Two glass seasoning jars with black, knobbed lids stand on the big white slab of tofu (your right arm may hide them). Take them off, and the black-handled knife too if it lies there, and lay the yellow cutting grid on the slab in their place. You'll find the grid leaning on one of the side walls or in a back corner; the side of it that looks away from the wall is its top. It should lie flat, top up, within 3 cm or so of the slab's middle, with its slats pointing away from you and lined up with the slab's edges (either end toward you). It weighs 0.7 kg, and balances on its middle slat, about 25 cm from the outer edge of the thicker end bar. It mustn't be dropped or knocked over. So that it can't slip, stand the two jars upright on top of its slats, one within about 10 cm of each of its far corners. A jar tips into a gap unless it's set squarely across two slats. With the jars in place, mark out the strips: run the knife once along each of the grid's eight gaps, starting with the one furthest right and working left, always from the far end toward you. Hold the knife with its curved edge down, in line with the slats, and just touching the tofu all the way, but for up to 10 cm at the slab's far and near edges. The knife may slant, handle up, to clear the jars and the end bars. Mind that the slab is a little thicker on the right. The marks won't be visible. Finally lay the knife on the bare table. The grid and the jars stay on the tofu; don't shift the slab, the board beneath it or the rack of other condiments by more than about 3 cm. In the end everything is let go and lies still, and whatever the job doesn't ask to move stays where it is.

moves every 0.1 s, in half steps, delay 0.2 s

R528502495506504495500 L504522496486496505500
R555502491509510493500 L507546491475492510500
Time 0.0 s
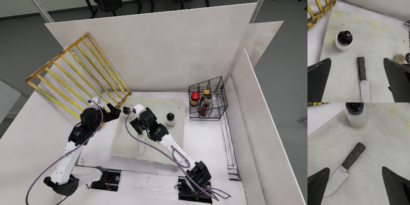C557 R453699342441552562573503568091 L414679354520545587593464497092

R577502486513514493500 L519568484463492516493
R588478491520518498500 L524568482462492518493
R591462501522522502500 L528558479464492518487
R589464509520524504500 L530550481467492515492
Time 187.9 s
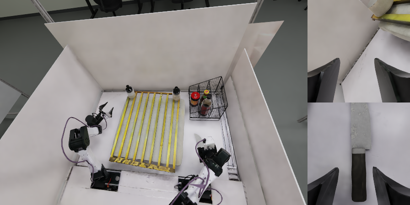C557 R551747301489573568599500516060 L379731398564494577554575462060

hold
hold
hold
hold
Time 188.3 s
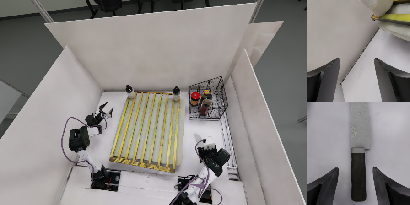C557 R551747301489573568599500515060 L379731398564494577554575462060

hold
hold
hold
hold
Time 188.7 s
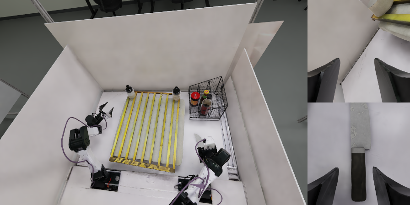C557 R551747301489573568599500515060 L379731398564494577554575462060

hold
hold
hold
hold
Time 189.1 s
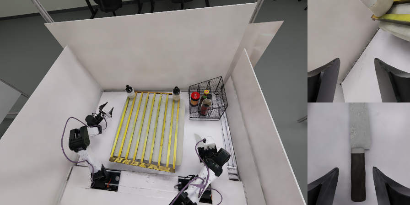C557 R552747301490573568599500515060 L379731398564494577554575462060

done
